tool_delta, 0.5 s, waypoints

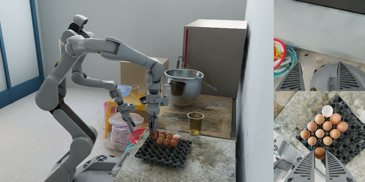R 95 769 1430, -1 100 0, 40 0 -92, 33. L -28 1033 1928, 41 91 -7, -8 -4 -100, 119. Base. Camera 904, 0 34 94, 100 0 0

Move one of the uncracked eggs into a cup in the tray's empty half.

R457561503498501500497 L500500500 B500500502
